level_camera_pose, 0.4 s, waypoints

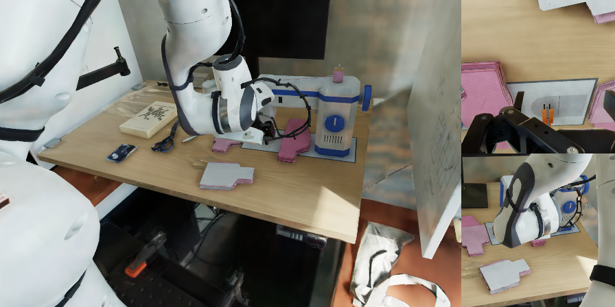R 16 543 776, 14 92 37, -92 -1 38, 88. Camera 610, -7 60 80, 99 11 0
R504636444514592537408499538088

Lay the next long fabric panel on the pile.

R529639437509596526406500535088
